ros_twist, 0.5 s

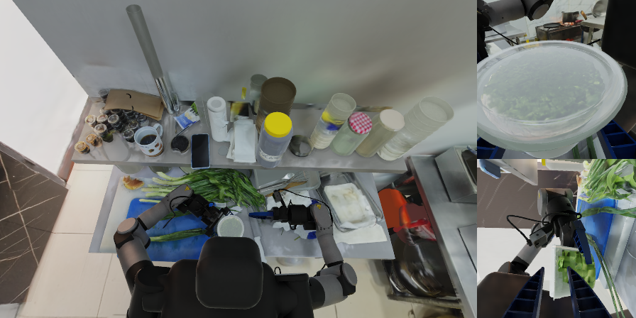R 292 -108 178, -1 100 0, 5 0 -100, 31. L 231 -13 112, -56 -79 -26, -82 58 0, 89. Camera 43 -39 1222, 45 0 -89, 2 -100 1

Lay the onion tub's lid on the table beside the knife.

right_twist: {linear: {x: -0.007, y: 0.020, z: -0.002}, angular: {x: -0.01, y: 0.08, z: 0.12}}
right_gripper: {position: 0.030}
left_twist: {linear: {x: 0.000, y: 0.000, z: 0.000}, angular: {x: 0.00, y: 0.00, z: 0.00}}
left_gripper: {position: 0.049}
